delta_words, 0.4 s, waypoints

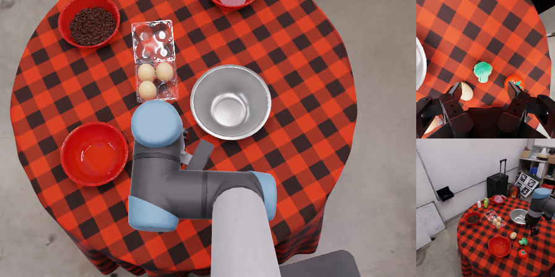R -76 925 221, 0 100 -1, -44 -1 -90, 72. Camera 1083, 0 95 30, 100 0 0

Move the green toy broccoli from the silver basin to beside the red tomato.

R up 30 away 1 tipaway 1 open 1
